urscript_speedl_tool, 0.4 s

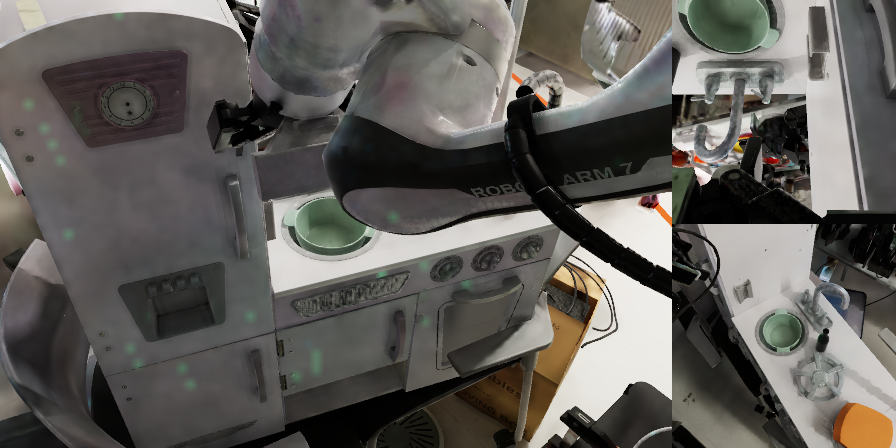R -65 378 561, -21 79 57, -94 -1 -34, 88. Camera 737, 0 67 74, 100 0 0

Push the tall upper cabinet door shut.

speedl(in_tool([0.016, 0.001, -0.027, 0.01, 0.00, -0.01]), a=5)
rq_move(0)
